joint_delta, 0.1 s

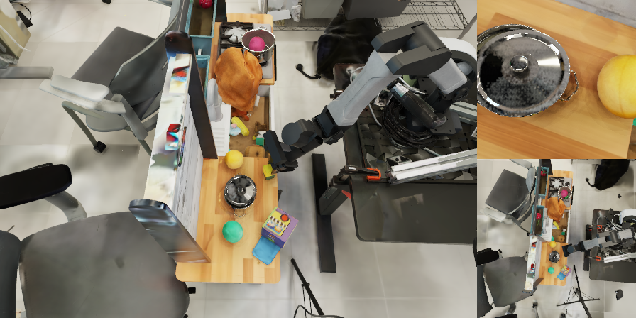R joints 22 139 68 24 3 -3, 462 174 164, 66 20 -72, 37 -93 8, 27. Camera 541 588 1033, 3 -45 -89, -100 -7 0

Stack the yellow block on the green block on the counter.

R501504499496501499489
